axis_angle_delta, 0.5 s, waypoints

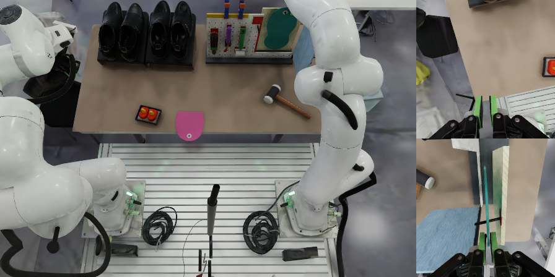R 666 -331 276, -2 -12 -99, 100 -2 -2, 4. L 382 505 262, 18 -2 -98, -17 -98 -1, 10. Camera -262 12 1175, 39 0 -92, 0 -100 0

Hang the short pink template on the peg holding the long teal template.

right position: -0.4 0.9 4.8; rotation: -0.17 -0.95 0.27 0.2; gripper: 1.0
left position: 0.0 0.0 0.0; gripper: 1.0
